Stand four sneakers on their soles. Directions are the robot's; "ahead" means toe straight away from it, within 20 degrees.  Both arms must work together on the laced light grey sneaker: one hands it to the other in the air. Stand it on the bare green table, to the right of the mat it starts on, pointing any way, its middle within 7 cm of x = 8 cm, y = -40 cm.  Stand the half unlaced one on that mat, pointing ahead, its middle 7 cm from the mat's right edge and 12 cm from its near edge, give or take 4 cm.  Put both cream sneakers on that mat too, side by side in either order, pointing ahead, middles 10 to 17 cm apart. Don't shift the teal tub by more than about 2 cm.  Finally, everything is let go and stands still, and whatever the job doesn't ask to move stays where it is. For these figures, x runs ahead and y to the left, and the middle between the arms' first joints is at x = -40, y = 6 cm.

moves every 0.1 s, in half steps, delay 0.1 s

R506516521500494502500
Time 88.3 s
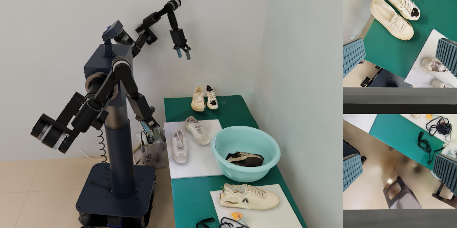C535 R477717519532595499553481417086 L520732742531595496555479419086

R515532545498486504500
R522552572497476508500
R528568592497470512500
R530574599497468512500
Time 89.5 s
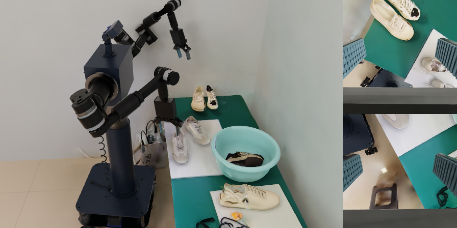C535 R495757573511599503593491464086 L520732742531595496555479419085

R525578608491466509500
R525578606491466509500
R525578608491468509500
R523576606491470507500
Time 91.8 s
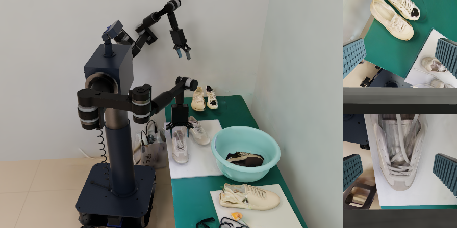C535 R508798614501600491600500509086 L520732742531595496555479419085

R500550496
R500544496
R500540496
R500522498
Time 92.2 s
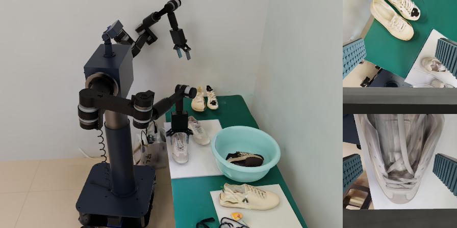C535 R508808613502600491600499510086 L520732742531595496555479419085

R498506500
hold
hold
R502500500500500500460
R502500500500500500460
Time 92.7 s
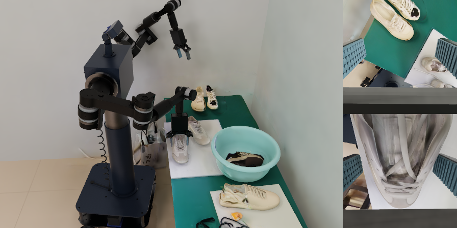C535 R508810613502600491600499509081 L520732742531595496555479419085

R498500500500500500460
R500500500500500500460
R500500500500500500460
R500500500500500502460
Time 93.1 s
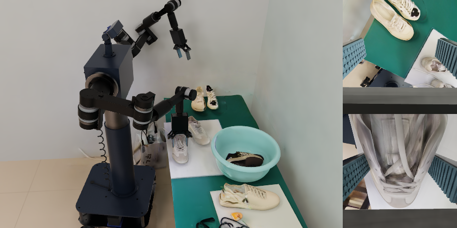C535 R508810613502600491600499509072 L520732742531595496555479419085

R503478494500494502490 L500516482498488504500
R505454487500488500490 L500534464497476510500
R514450464500460500490 L502556441494466517500
R524452443500434500490 L504572423490454519500
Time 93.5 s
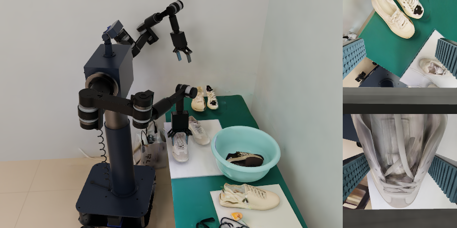C535 R508804611501600492598500521072 L520737737526597498568480429085

R529474431500428498490 L503580413488452519500
R529494427502422500490 L503582411486452520500
R528502425502422500490 L501582411482450518500
R531504426500424500490 L501582409480450516500
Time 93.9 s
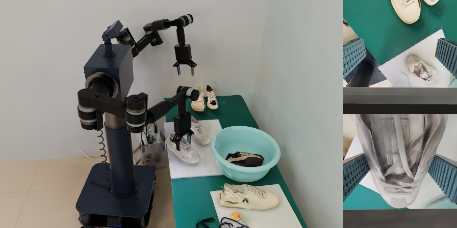C535 R513800598505600493574501568072 L521752721514599496590485458085

R529508431500430500490 L503582411479452514500
R528512437500436500490 L503582411479452512500
R521520452500454500490 L503582411477450508500
R519526468500470500490 L505582411477450506500
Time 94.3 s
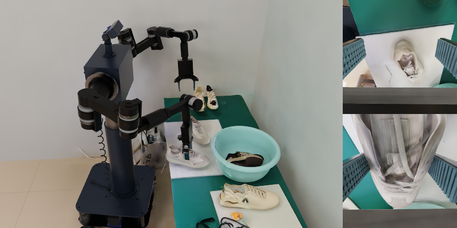C535 R520801582508600497521501598072 L522772699508598482600493505085

R510516485500486500490 L503578415476454504500
R502504498 L504574419478458500500
L502556441484470500500
L500538460490480499500
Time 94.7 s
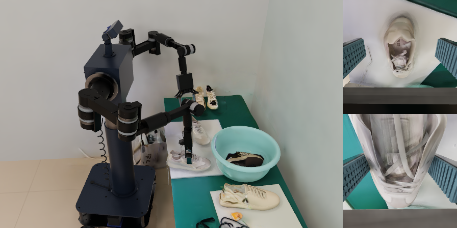C535 R521805579508600498511501599072 L524788681515594469592499540085

L502518482494490499500
L500504496
hold
hold
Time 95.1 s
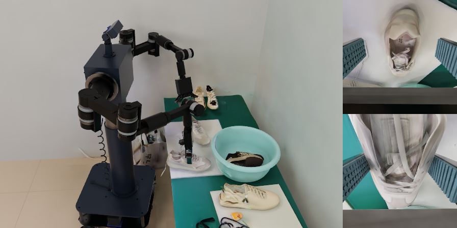C535 R521805579508600498511501599072 L524791677517593466589500545085

hold
hold
hold
hold
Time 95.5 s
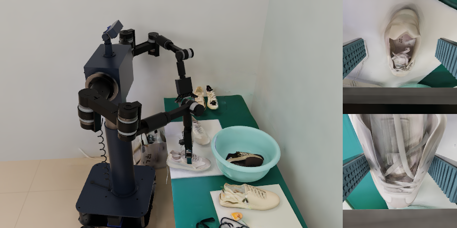C535 R521805579508600498511501599072 L524791677517593466589500545085

hold
hold
hold
hold
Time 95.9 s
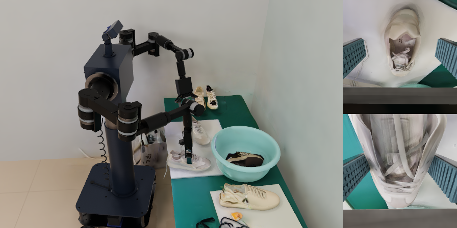C535 R521805579508600498511501599072 L524791677517593466589500545085

hold
hold
hold
hold
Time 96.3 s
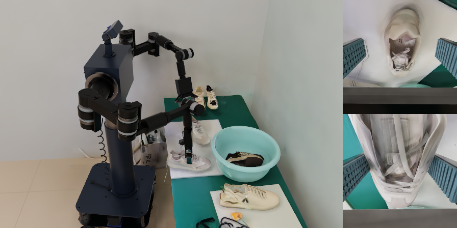C535 R521805579508600498511501599072 L524791677517593466589500545085

hold
hold
R506510499 L505524493
R510520499 L512548485
